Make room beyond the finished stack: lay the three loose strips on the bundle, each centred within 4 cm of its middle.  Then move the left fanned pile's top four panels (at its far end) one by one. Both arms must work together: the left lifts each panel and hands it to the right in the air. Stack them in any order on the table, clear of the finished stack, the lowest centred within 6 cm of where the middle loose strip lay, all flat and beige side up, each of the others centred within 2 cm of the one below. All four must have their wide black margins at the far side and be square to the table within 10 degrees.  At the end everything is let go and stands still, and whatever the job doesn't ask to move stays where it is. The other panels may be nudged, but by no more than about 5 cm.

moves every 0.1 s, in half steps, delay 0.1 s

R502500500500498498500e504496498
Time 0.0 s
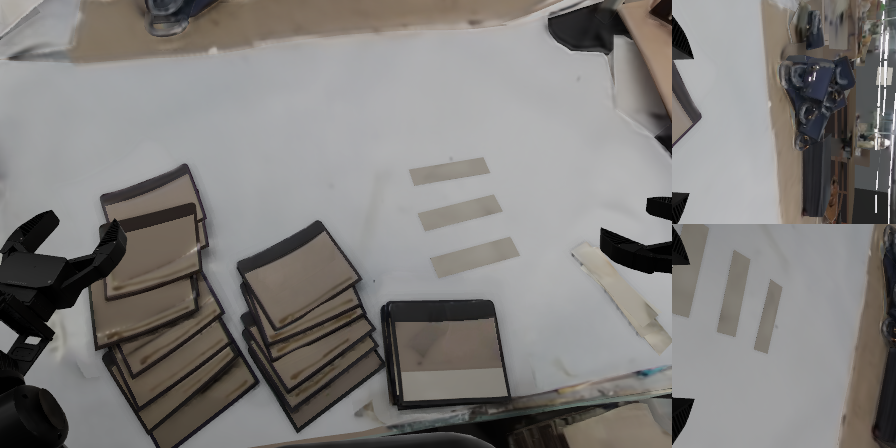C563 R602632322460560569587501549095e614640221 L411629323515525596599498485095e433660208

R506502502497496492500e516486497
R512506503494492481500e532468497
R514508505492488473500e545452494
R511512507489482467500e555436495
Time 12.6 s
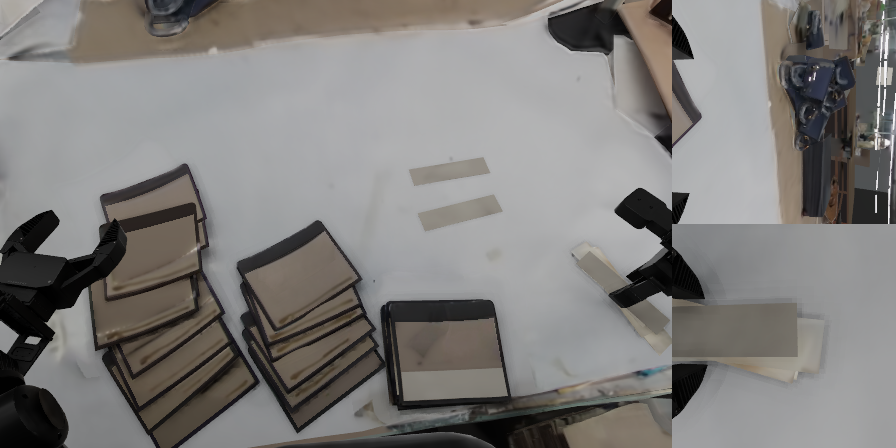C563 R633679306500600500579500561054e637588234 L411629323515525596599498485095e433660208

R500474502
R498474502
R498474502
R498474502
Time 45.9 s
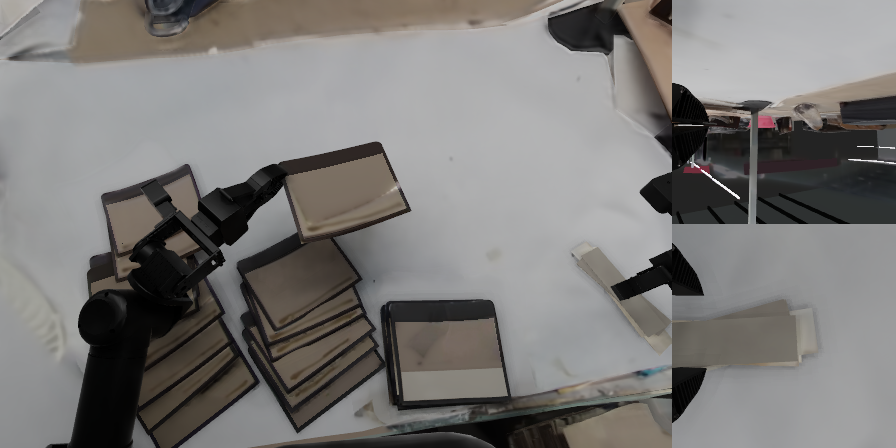C563 R629672305492600503592507538058e621547251 L477641348567507574507400503002e420653223

R420504499517532542500e539524439
R399500508518534550500e539534437
R382492516518534554500e539546439
R367482527517534558500e539556443
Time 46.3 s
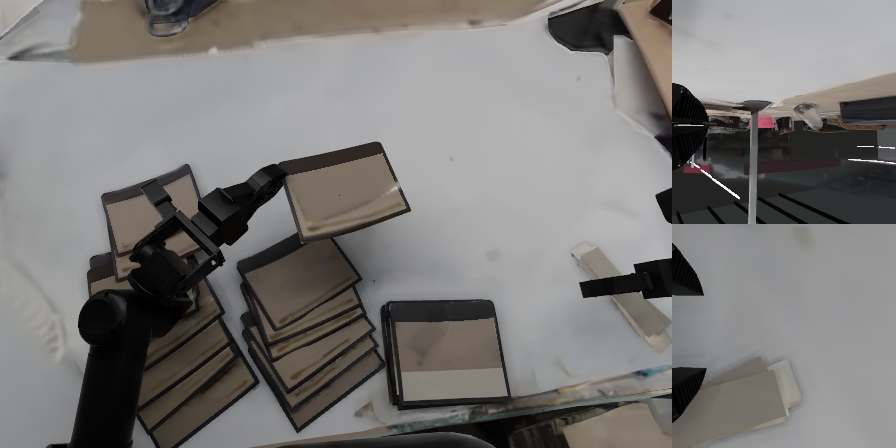C563 R611672306464591519593533518058e628553240 L477641348567507574507400503002e420653223

R354468538517532562500e534566453
R348456543515528563500e529574464
R345442547511524565500e524578478
R347432547507520563500e519576492
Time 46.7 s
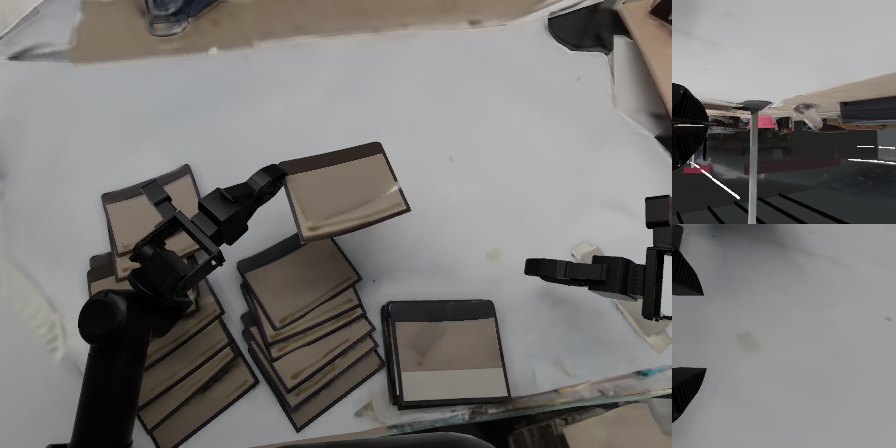C563 R582665313436566539573569504058e635565231 L477641348567507574507400503002e420653223

R354424542505516559500e512572503
R363420535504510552500e507564513
R375422526500506546500e502556520
R390428519497504540500e498546526
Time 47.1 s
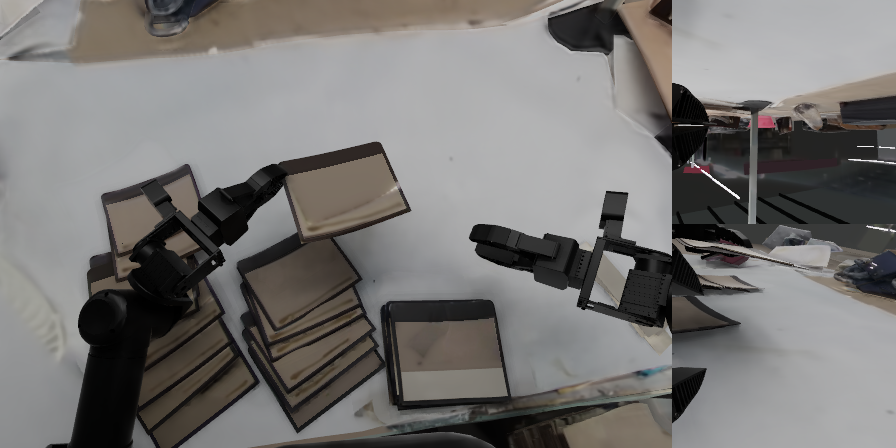C563 R553650322420535548540592499058e637579232 L477641348567507574507400503002e420653223

R407438512495500534500e496536528
R425448506496498526500e496528526
R446462503498500518500e496518518
R468478501499500510500e497510512
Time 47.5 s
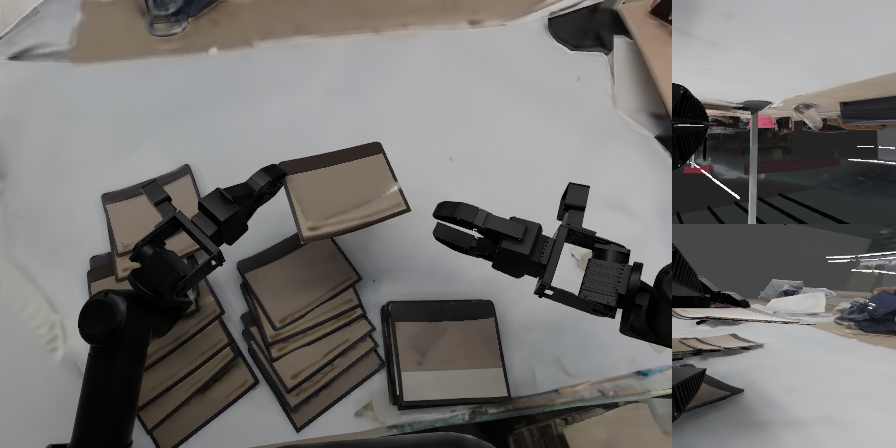C563 R536638324415519548519598496058e637586237 L477641348567507574507400503002e420653223

R486492499e499506506
R496496500
R498500500
hold
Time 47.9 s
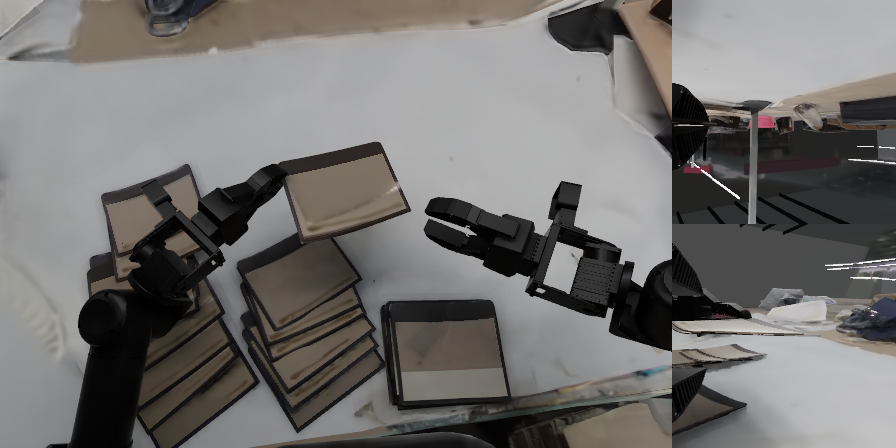C563 R533636324414516548516599496058e636587238 L477641348567507574507400503002e420653223

hold
hold
R492500505500500502480
R485502509500500502480
R487504509500500500483
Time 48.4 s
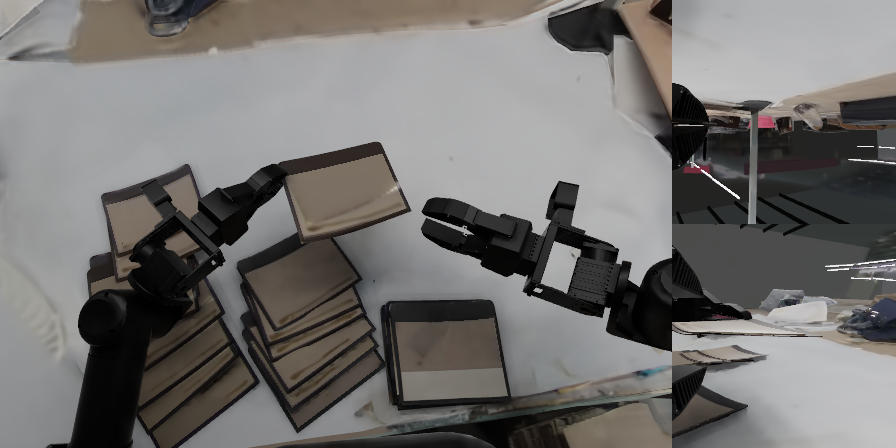C563 R532637324414516548516599496049e636587239 L477641348567507574507400503002e420653223

R489504509500500500486
R489502509500500500491
R487502509500500500494
R491500507
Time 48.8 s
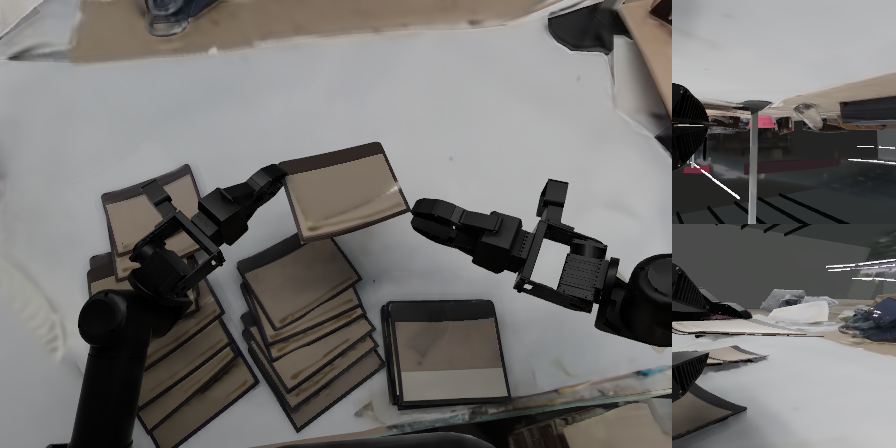C563 R529637326413516548516599495032e635589241 L477641348567507574507400503002e420653223

R493500507
R493500507
R491500507
R493500507
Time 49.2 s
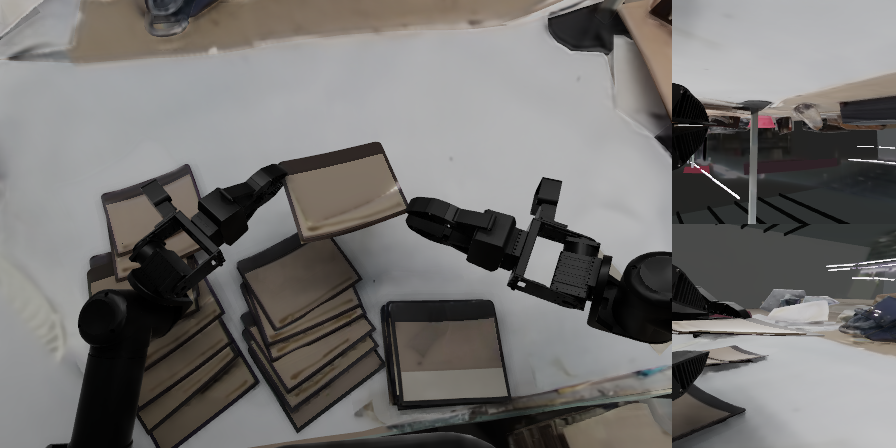C563 R528638326413516548516599495031e635590243 L477641348567507574507400503002e420653223

R493500507
R496500506
R496498506
R495500508
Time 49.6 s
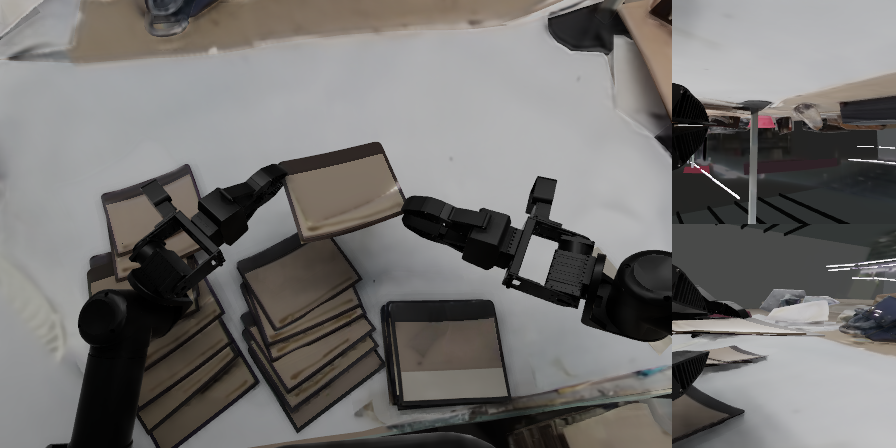C563 R526638327413516548516599495031e634591244 L477641348567507574507400503002e420653223

R493498507
R493498507
R493498507
R493500507
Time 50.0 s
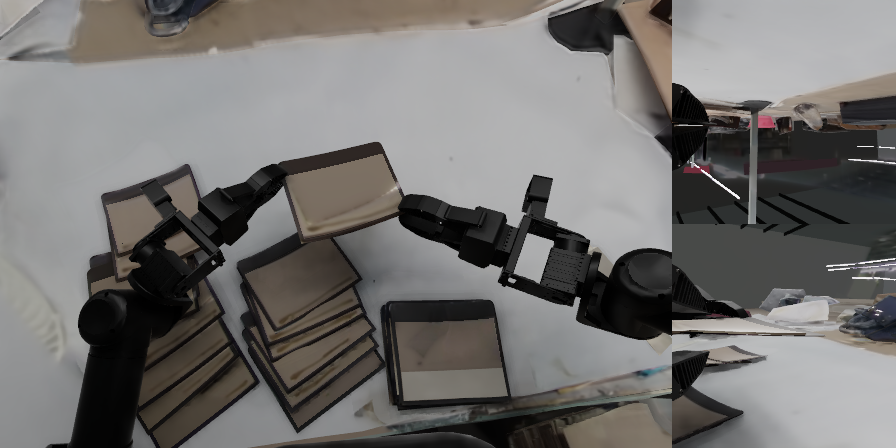C563 R525638328413516548516599495031e634592245 L477641348567507574507400503002e420653223

R498498506
R498498504500500500469
R500498504500502500469
R500498502502502500478
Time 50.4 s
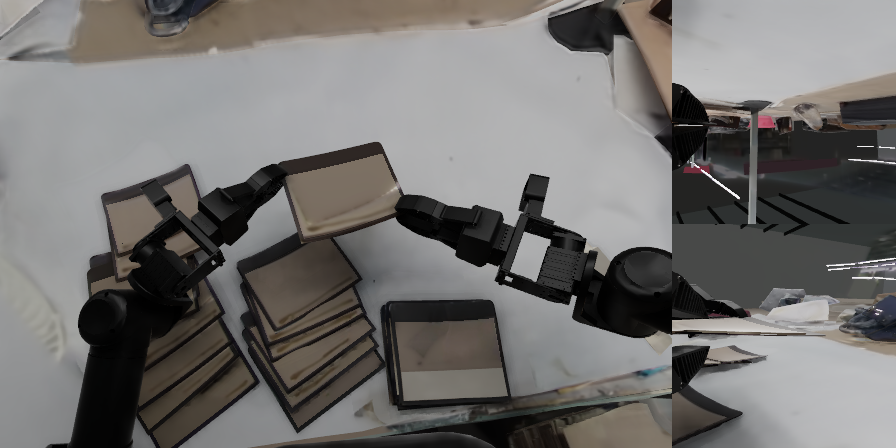C563 R524639329414516548516599495013e634592246 L477641348567507574507400503002e420653223

R500498500
hold
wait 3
L500502498500500500521
L498500498500500500521
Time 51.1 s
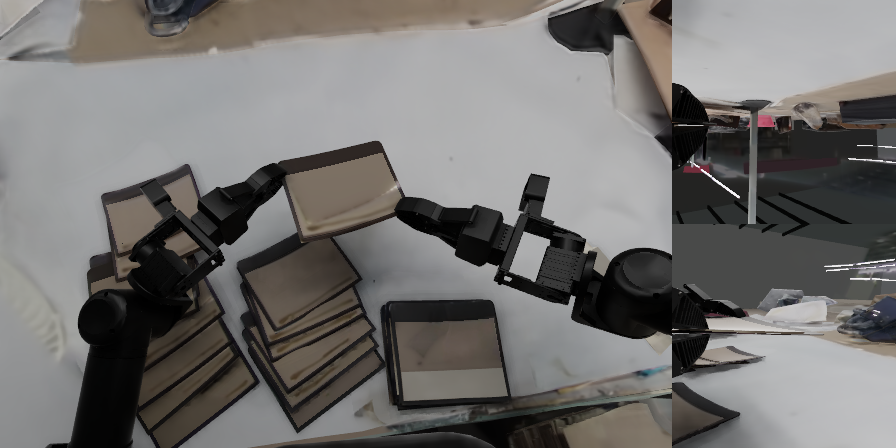C563 R524638329414516548516599496003e634593246 L477641348567507574507400503003e420653223

L475502482500500500518
L455500466500500500507
L437504461498500502500
L437504463498500504500
